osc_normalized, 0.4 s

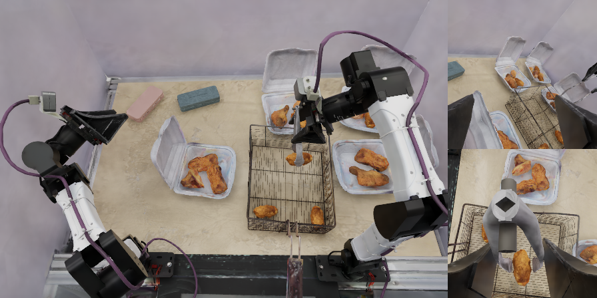R 267 -123 338, -2 87 -50, 100 5 5, 49. L 292 316 377, 80 -59 13, -54 -62 57, 87. Camera -157 3 986, 50 6 -87, 3 -100 -5

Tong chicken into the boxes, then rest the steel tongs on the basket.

[0.000, 0.000, 0.000, 0.000, 0.000, 0.000, 0.44, 0.000, 0.000, 0.000, 0.000, 0.000, 0.000, -1.00]
